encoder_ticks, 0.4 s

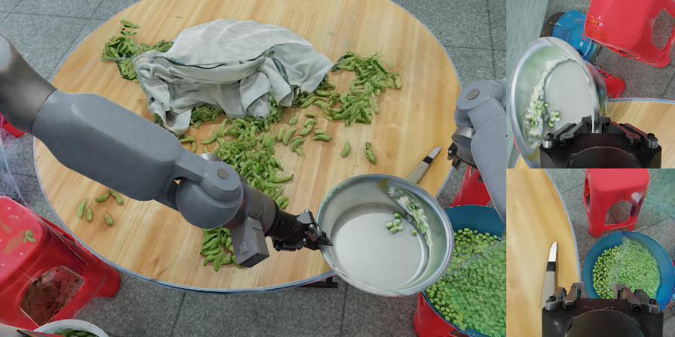R joints 27 52 -73 57 141 -39 48, 707 -350 92, 35 -12 -93, -31 -95 0, 42. L joints 142 69 -87 -106 -16 22 16, 451 -134 94, 32 -54 -78, -46 63 -63, 11. Camera 100 -210 851, 50 30 -81, 40 -91 -9
2359,2643,1220,2697,3648,1602,2596,42,3661,2829,1056,844,1868,2299,2235,11

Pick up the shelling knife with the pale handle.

2391,2610,1182,2702,3653,1581,2561,42,3653,2791,1069,863,1876,2269,2236,0
